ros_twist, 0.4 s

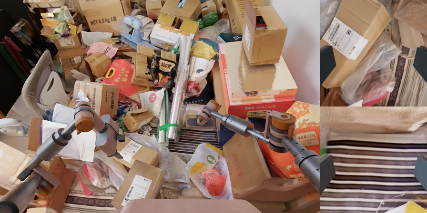R 702 -172 108, 44 -5 -89, -6 -100 3, 78. L 440 226 313, 3 -25 -97, -100 -9 0, 78. Camera 8 24 1074, 67 3 -74, 1 -100 -2

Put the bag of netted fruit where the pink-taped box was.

right_twist: {linear: {x: -0.112, y: 0.023, z: 0.195}, angular: {x: 0.12, y: 0.65, z: -0.23}}
right_gripper: {position: 0.078}
left_twist: {linear: {x: 0.000, y: 0.000, z: 0.000}, angular: {x: 0.00, y: 0.00, z: 0.00}}
left_gripper: {position: 0.078}
